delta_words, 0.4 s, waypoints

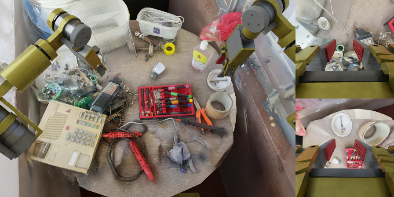R 266 834 541, -14 99 8, 2 9 -100, 48. L -198 897 573, 12 98 17, 79 1 -62, 42. Camera 981, 0 89 45, 100 0 0

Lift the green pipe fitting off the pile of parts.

R right 1 down 1 tipaway 0 open 1 L left 27 down 3 near 6 tipaway 0 close 1
